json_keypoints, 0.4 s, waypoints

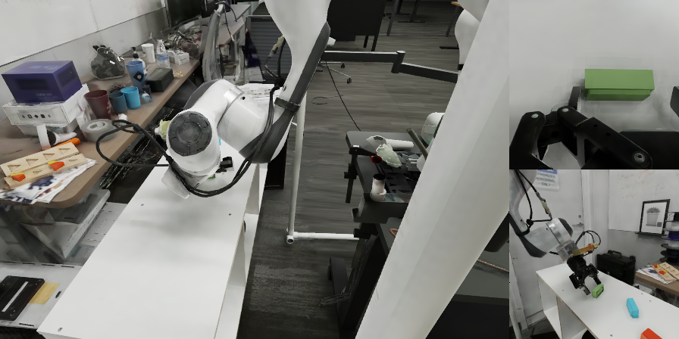R 632 68 25, 19 -65 -74, -95 -31 3, 88. Camera 417 652 497, 11 -79 -60, -99 -14 0
{"arm": {"points": [608.8, 145.3, 113.4, 682.7, 84.5, 23.2, 580.3, 50.9, 26.4]}}

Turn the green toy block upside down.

{"arm": {"points": [610.3, 153.2, 92.6, 690.8, 77.5, 21.1, 587.9, 44.8, 21.4]}}
